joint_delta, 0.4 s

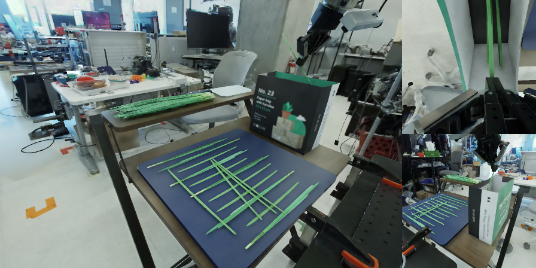R joints -7 16 -14 -124 7 166 -20, 621 -242 285, 38 -17 -91, 12 98 -13, 5. Camera 290 437 361, 68 -57 -46, -62 -78 4

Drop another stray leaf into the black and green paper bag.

R468515533494537529459495
